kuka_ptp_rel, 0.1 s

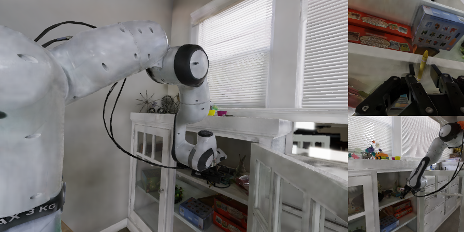R joints -23 55 13 -104 -10 189 -12, 724 -108 17, 52 4 -85, -7 100 0, 32. Camera -65 -345 373, 84 55 0, 54 -84 6

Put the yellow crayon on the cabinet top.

GRIP(31.7)
